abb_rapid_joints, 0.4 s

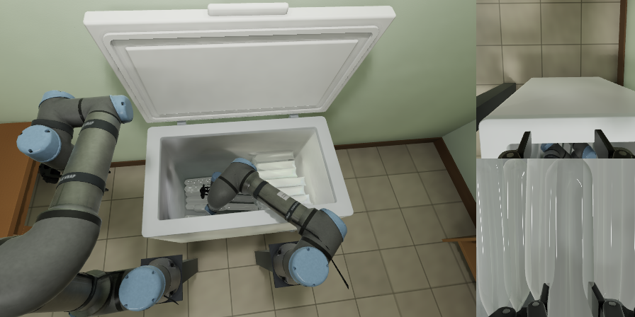R joints -46 -198 -65 -19 115 -42, 374 73 96, -43 18 -89, 89 -9 -45, 40. L joints 93 -79 95 74 90 92, 351 409 910, 0 0 -100, 100 0 0, 64. Camera 78 1 1688, 38 -9 -92, -11 -99 5
T_ROB_R: MoveAbsJ [-46.3,-197.6,-65.2,-19.0,115.3,-41.6], vmax, fine, tool0;
T_ROB_R: g_MoveTo 39.7;
T_ROB_L: MoveAbsJ [92.6,-79.1,95.4,73.8,90.2,92.3], vmax, fine, tool0;
T_ROB_L: g_MoveTo 64.4;

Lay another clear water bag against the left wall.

T_ROB_R: MoveAbsJ [-46.0,-197.5,-64.4,-19.8,115.1,-41.6], vmax, fine, tool0;
T_ROB_R: g_MoveTo 0.5;
T_ROB_L: g_MoveTo 63.8;
